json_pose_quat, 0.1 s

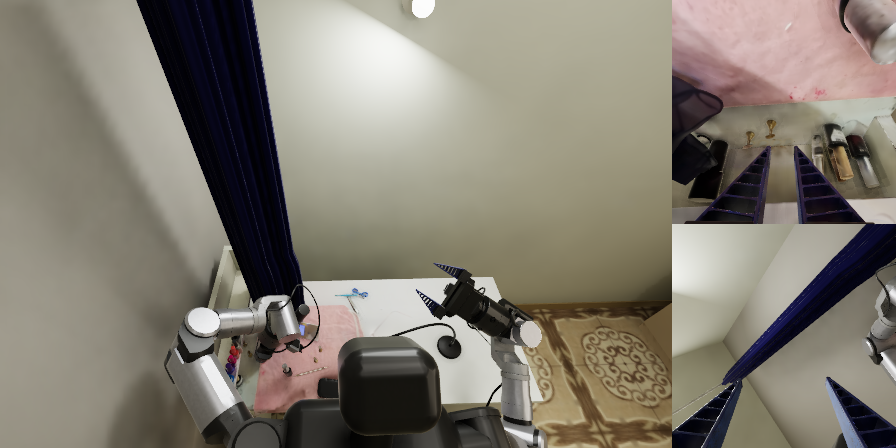R 383 -204 437, 44 81 38, -55 58 -60, 84. L 355 314 66, 1 40 -92, -99 10 4, 25. Camera -96 56 1184, 68 -2 -73, -5 -100 -1
{"right": {"position": [0.383, -0.204, 0.437], "rotation": [0.817, -0.432, 0.351, 0.152], "gripper": 0.084}, "left": {"position": [0.355, 0.314, 0.066], "rotation": [0.137, -0.655, 0.728, 0.148], "gripper": 0.025}}

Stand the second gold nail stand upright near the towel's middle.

{"right": {"gripper": 0.085}, "left": {"position": [0.362, 0.319, 0.060], "rotation": [0.136, -0.654, 0.729, 0.148], "gripper": 0.026}}
